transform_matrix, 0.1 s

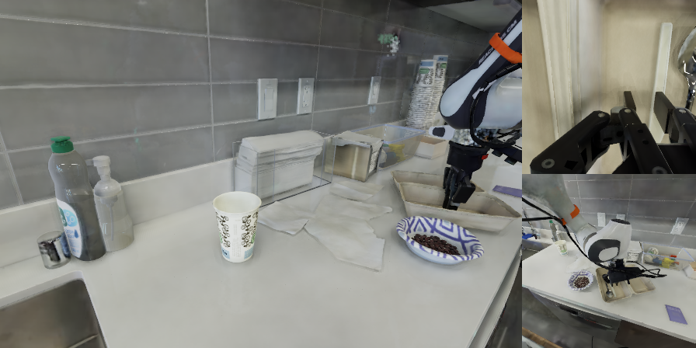R 408 -293 21, 1 0 -100, -55 84 -1, 26. Camera 230 488 345, 72 -59 -36, -63 -78 2
matrix: -0.835 -0.550 0.011 0.408 -0.550 0.835 -0.005 -0.293 -0.006 -0.010 -1.000 0.021; gripper: 0.026

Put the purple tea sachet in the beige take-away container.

matrix: -0.844 -0.537 0.002 0.403 -0.537 0.844 0.000 -0.303 -0.002 -0.001 -1.000 0.085; gripper: 0.066
